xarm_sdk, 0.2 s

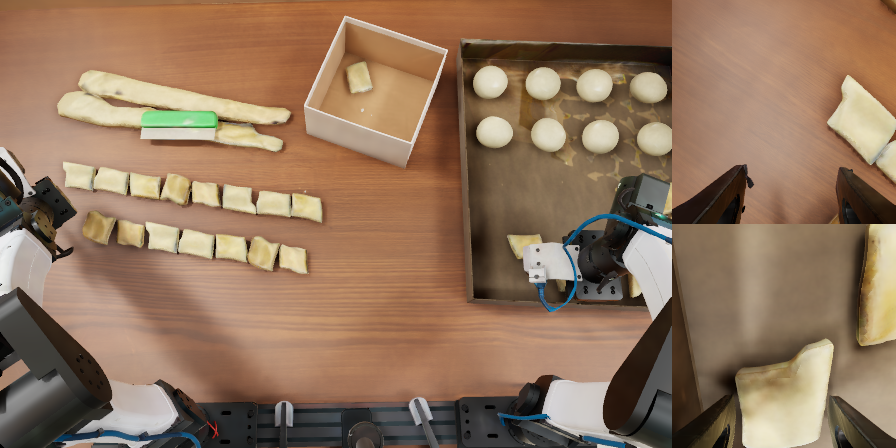R 216 -346 29, 2 -1 -100, 100 -4 2, 47. L 336 490 81, 50 36 -79, 58 -81 0, 44. Camera 38 27 919, 29 0 -96, -2 -100 -1
right.set_servo_cartesian([215.8, -346.4, 28.7, 179.1, 0.3, 87.5])
right.set_gripper_position(427)
left.set_servo_cartesian([336.4, 490.3, 81.3, 179.9, -38.3, 35.6])
left.set_gripper_position(400)

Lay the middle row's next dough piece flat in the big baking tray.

right.set_servo_cartesian([217.7, -347.2, 62.5, 173.9, 2.6, 87.3])
right.set_gripper_position(440)
left.set_servo_cartesian([336.2, 490.1, 81.1, 179.9, -38.2, 35.6])
left.set_gripper_position(407)
